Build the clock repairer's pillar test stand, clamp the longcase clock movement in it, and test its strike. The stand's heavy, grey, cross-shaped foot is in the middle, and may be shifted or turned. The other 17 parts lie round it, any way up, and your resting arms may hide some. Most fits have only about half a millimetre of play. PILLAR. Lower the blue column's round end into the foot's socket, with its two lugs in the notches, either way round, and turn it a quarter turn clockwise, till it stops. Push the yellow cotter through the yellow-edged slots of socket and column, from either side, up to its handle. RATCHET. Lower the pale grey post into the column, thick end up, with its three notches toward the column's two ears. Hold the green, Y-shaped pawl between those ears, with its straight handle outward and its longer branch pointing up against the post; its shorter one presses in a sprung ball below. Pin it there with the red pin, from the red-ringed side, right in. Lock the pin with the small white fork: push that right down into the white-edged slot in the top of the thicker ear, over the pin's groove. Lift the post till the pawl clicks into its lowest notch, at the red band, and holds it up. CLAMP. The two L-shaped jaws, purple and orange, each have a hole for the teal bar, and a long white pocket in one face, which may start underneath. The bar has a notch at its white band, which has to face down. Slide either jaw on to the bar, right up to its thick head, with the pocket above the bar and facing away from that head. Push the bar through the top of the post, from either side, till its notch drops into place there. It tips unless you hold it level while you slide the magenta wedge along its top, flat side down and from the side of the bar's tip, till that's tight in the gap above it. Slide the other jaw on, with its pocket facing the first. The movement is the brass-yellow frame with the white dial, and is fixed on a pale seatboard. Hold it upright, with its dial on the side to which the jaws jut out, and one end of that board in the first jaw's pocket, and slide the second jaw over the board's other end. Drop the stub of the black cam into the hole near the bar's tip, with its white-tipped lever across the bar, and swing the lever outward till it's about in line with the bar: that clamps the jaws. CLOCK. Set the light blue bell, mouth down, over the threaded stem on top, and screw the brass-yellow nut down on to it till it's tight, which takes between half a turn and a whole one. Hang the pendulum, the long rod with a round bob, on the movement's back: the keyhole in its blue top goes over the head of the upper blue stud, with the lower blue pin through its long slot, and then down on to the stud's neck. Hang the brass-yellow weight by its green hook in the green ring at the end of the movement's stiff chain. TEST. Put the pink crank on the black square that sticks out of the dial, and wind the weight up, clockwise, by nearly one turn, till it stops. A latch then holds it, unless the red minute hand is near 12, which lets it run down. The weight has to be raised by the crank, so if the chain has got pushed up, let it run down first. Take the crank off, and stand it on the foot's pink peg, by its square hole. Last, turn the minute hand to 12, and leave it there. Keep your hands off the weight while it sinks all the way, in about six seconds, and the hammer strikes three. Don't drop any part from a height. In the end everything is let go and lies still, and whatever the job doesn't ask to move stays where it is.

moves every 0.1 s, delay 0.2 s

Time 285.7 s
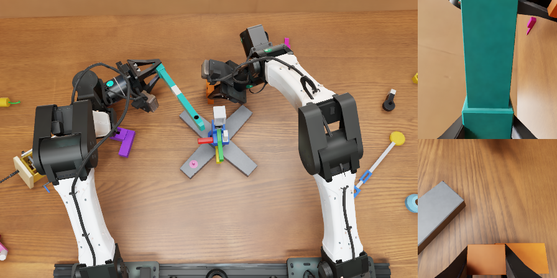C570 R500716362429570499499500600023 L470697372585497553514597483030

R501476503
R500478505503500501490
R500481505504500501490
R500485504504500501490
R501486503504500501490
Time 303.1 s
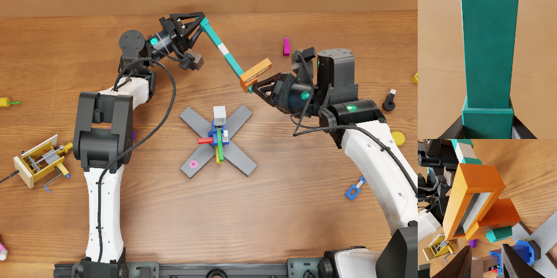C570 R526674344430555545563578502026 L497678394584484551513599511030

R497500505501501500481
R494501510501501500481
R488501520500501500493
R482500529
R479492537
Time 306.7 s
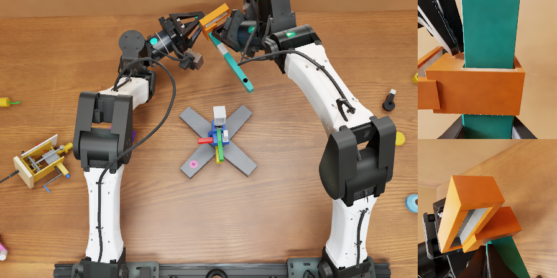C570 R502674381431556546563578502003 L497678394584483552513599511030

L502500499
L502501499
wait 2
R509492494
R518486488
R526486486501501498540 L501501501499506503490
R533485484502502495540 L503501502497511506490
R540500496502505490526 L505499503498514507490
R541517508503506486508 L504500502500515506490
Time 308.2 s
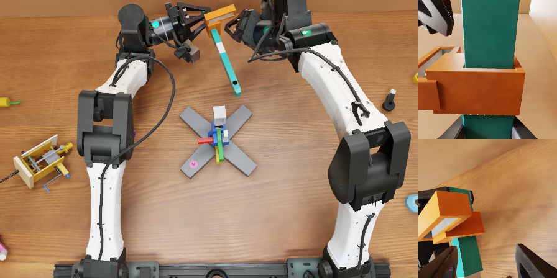C570 R515677383443563552574567500049 L501678396595494531506600502030

R542529517502505481500 L502511494499516503490
R540525515502504482500 L501511493499514503490
R542527514501504481500 L500510489500510502490
R543529512500504480500 L500507485502506501490
R541527511499503481500 L500506485501503500490
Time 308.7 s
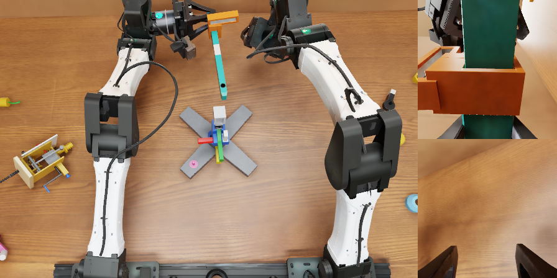C570 R527690389461574555587549495049 L504680396599499513501600498030

R543527509498503480500 L499504488
R545527508498503479500 L499491492
R542524507499502481500 L499482494
R542523505498502482500 L499481495
R540521503497502483500 L499481495
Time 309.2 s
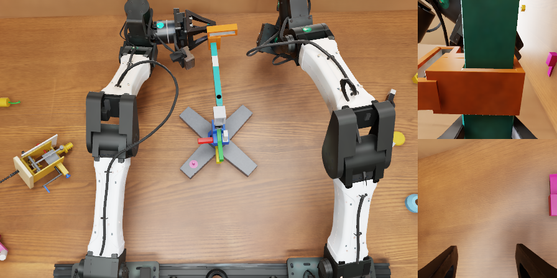C570 R539701393481582555596528492049 L504687393600499509501600498030

R538518502497501484500 L499481495
R534516501497501486500 L500483496
R525511500498501490500 L500490498
R520510501498501492500
R517510502498501494500 L500505500
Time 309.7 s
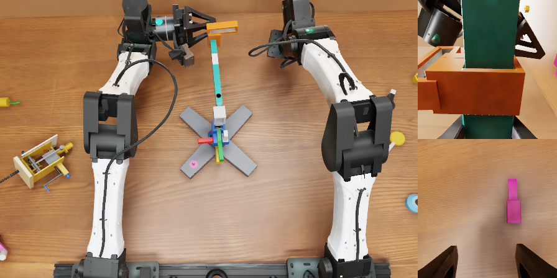C570 R549709394497585553599510490049 L504682392600499509501600501030

R517512502498501495500 L500505500
R517513501497501496500 L500504500
R517512501498501496500 L500503500
R516510502498501496500 L500503501
R515509502498501496500 L500502501
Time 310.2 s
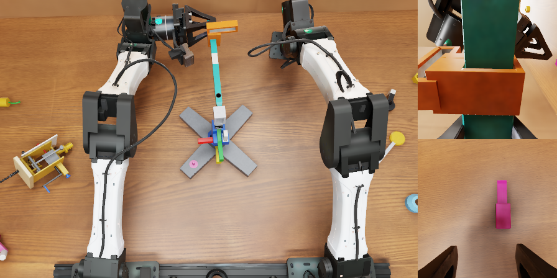C570 R552712396502585552599504490049 L504681391600499509501600500030

R514508501499501497500 L500502501
R513506499498501498500 L500502501
R513505498
R512505498
R511505498
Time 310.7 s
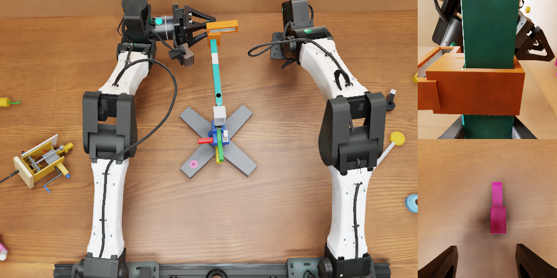C570 R553714397503585552600502490049 L504682391600499509501600500030

R511504498
R509504498
R506503498
R502502499
hold
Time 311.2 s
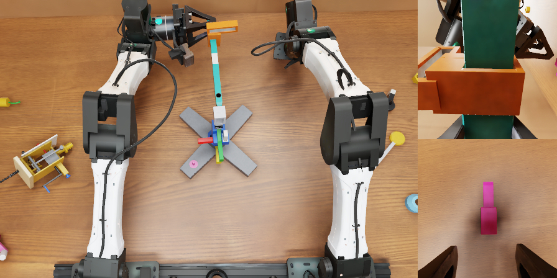C570 R556715397505586551599501489049 L504682391600499509501600500030

hold
hold
L500503500
L500503500
L500503500
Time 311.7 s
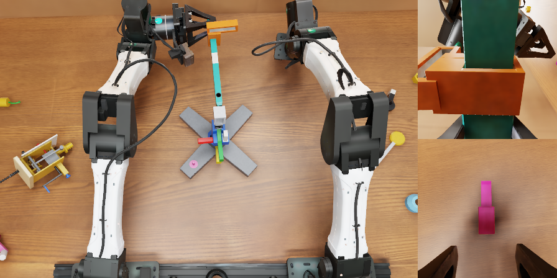C570 R556715396505586551599501489049 L504681392600499509501600500030

R500508504 L500504499
R501514507 L500505498499501501490
R501515508 L500505497
R501511509 L500502497
R501504512 L500500498
R501500513504500500500 L500500498
R501501512503500500500 L500500498
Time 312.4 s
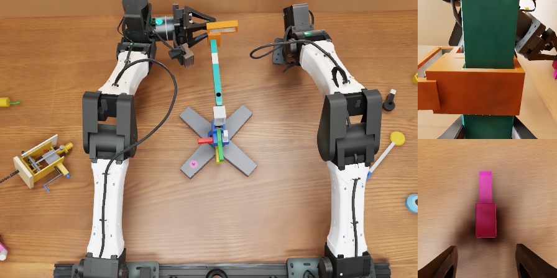C570 R556722397505588547599500489049 L504682392600500509501600497030

R501500510 L500500498
R502500509
R502501509
R502502509
R502501507
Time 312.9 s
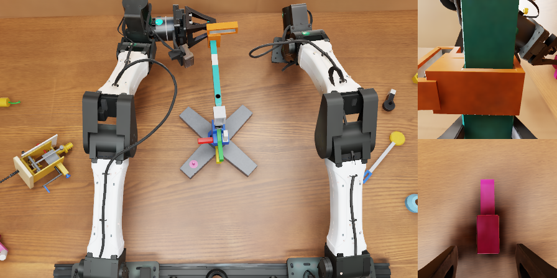C570 R556724400505587549599500490049 L504682391600500508500600500030

R501499505
R501496505
R501494506503500501500
R501495505 L500498499
R501496503 L500498500
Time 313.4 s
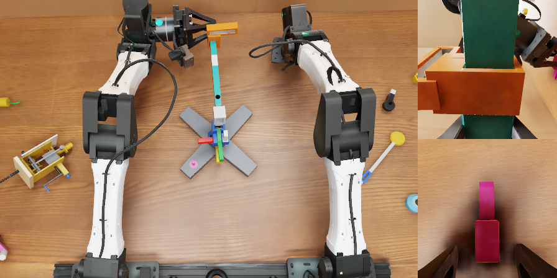C570 R556726400505587549599500490049 L504683391600500508500600499030

R499497502 L500497500
R498498501 L500496500
R498498501 L500496500
R498498501 L500496500
R498499500 L500496500
R498498500 L500496500
L500496500
L500496500
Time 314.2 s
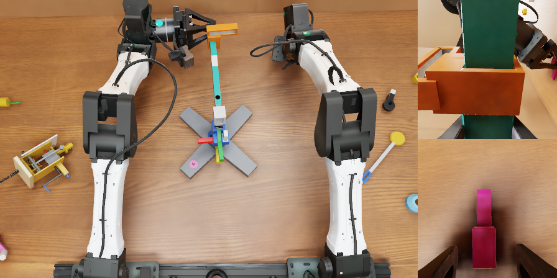C570 R557725402505586550599500489049 L504683391600500508500600499030

L500496500
R499499499500500500460 L499497500
R499499499500500500460 L499498500
R499494499500500500474 L499496500
R500491499500500500484 L499496500
R499488500500500500484 L499495500
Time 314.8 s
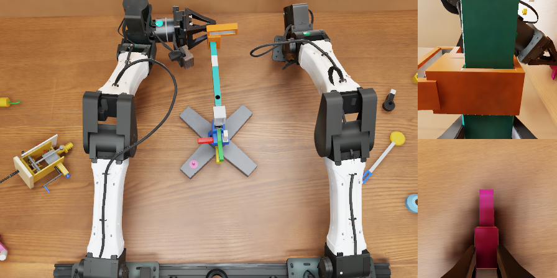C570 R557725402505586550599500489017 L504683391600500508500600499030

R500488500500500500484 L499495500
R499485501 L499495501
R499483501 L499495501
R499481502 L499495501
R499479502 L499495500
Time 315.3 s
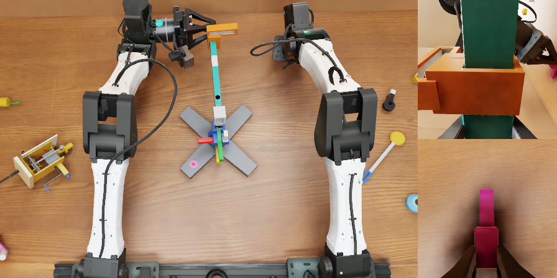C570 R557725401505587549599500489017 L504683391600500508500600499030

R499480503 L499495500
R499483502 L499496501
R499483502 L499497501
R499484502
R499484502
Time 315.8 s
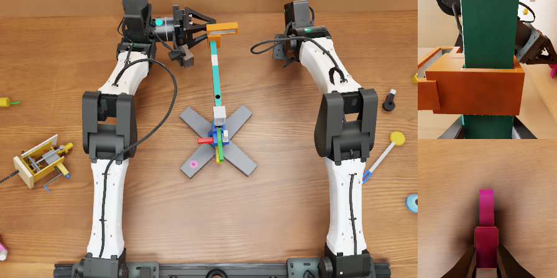C570 R557723401506587548599500489017 L504682391600500508500600499030

R499484502
R499484503
R499485503
R499487503
R499492501
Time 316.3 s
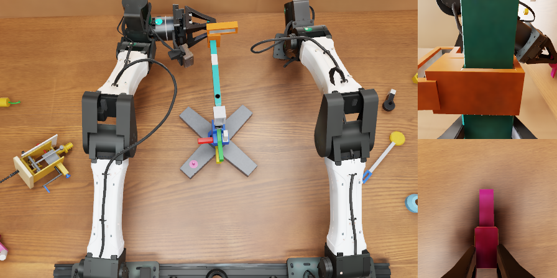C570 R557722401506587549599500489017 L504682391600500508500600500030

R500497500
R500502499 L500502500
R500504499
R500504499
R500503499 L500502500
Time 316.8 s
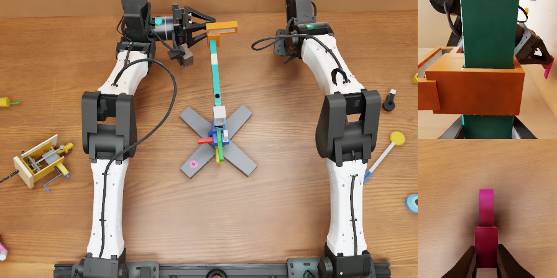C570 R557718402505586551599500489017 L503682391600500508500600500030

R500503499
R500503499
R500503499
R500503499
R500503499
R500503499 L501502498
R500503499 L502502497
R500503499 L502502495
R500503499 L502502494
R500503499 L502501493
R500503499 L502498492
R500503499 L503497492
R500503499 L503497492
R500503499 L503498494
